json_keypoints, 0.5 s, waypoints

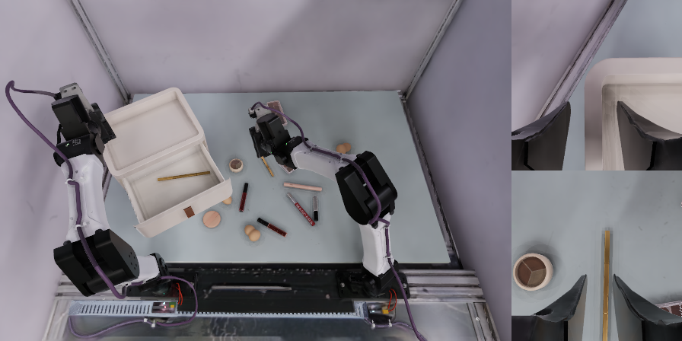R 441 20 87, 70 38 -60, 46 -89 -2, 25. L 355 475 271, 74 43 -51, 50 -86 0, 44. Camera -175 7 949, 51 3 -86, 1 -100 -2
{"right": {"points": [356.8, -25.2, 159.8, 430.8, 39.9, 87.8, 451.3, 0.3, 86.9]}, "left": {"points": [265.2, 423.6, 332.1, 370.7, 447.6, 271.0, 338.4, 503.1, 270.7]}}

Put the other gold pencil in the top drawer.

{"right": {"points": [355.3, -30.0, 140.7, 427.0, 31.4, 63.2, 447.0, -9.2, 62.8]}, "left": {"points": [265.3, 423.5, 332.1, 370.6, 447.6, 270.9, 338.3, 503.0, 270.6]}}
